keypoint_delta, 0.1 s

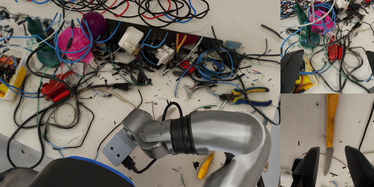R -2 622 88, 0 100 -1, -70 1 71, 33. L -327 458 190, 62 58 53, 67 -3 -74, 82. Camera 696, 0 95 31, 100 0 0

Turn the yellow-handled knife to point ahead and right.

R499496502504500497498500504 L500500500
